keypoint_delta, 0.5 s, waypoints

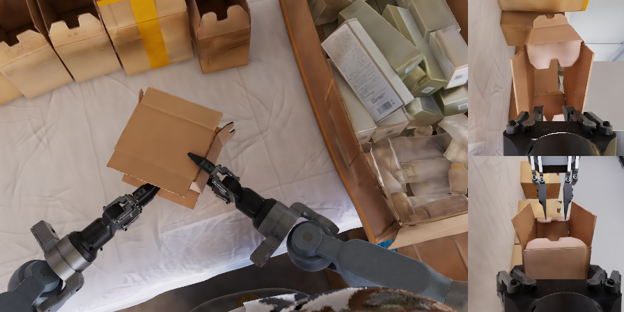R -86 903 307, -81 0 59, 0 -100 0, 85. L -157 900 258, 74 -1 67, -1 -100 -1, 31. Camera 1071, 0 94 33, 100 0 0

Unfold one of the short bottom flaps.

R500499500500485500500516500 L519500513500505500500496500
